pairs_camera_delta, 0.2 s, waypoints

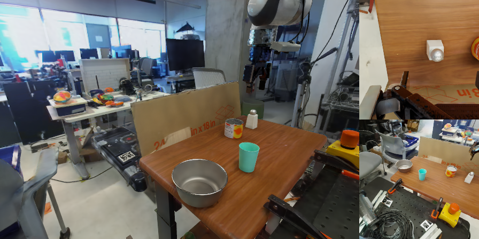R 300 -111 687, 2 94 35, -79 23 -56, 88. Camera 291, -2 -94 -34

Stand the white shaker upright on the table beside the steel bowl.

position x=+0 y=+1 z=-7 rotation rx=-0.6 ry=-0.5 rz=+0.0
